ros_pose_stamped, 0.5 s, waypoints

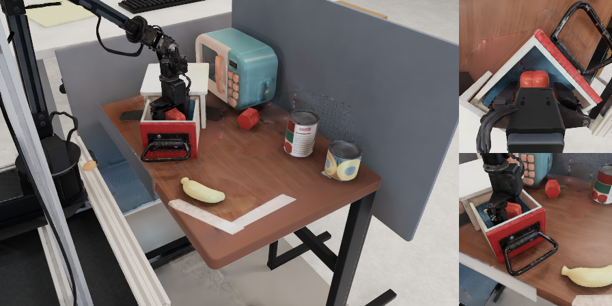R 255 64 62, -1 0 -100, -96 -29 1, 55. Camera -12 -642 510, 41 70 -59, 87 -50 1
pose: {position: {x: 0.2552, y: 0.0644, z: 0.0620}, orientation: {x: 0.802, y: -0.597, z: -0.002, w: 0.004}}
gripper: {position: 0.0552}

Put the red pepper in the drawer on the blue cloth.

pose: {position: {x: 0.2539, y: 0.0607, z: 0.0978}, orientation: {x: 0.802, y: -0.598, z: -0.001, w: 0.003}}
gripper: {position: 0.0560}
